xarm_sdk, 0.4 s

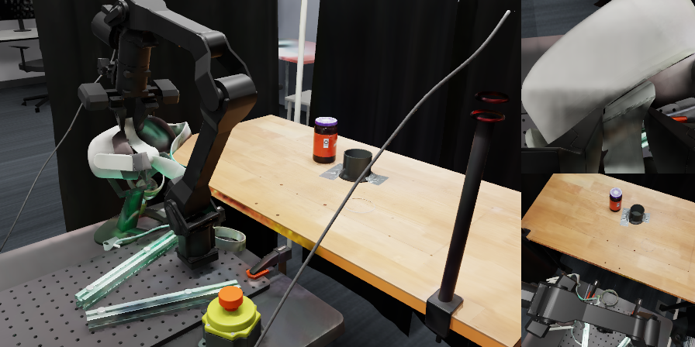R -35 192 253, -6 32 -95, 100 -4 -8, 21. Camera -386 -706 547, 56 72 -40, 79 -61 0
arm.set_servo_cartesian([-35.0, 191.7, 252.7, -175.4, -18.2, 86.3])
arm.set_gripper_position(210)

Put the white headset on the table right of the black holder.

arm.set_servo_cartesian([-38.2, 202.5, 270.9, -174.6, -21.6, 86.4])
arm.set_gripper_position(0)
